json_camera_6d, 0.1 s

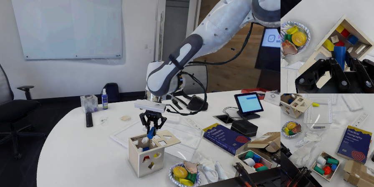R 57 193 802, -6 97 22, -91 -14 38, 29. Camera 661, 3 -94 -35
{"arm": {"position": [0.057, 0.193, 0.802], "rotation": [-0.403, 0.184, -0.897, -0.914, -0.141, 0.382], "gripper": 0.029}}

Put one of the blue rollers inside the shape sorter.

{"arm": {"position": [0.040, 0.201, 0.812], "rotation": [-0.414, 0.184, -0.892, -0.910, -0.106, 0.400], "gripper": 0.000}}
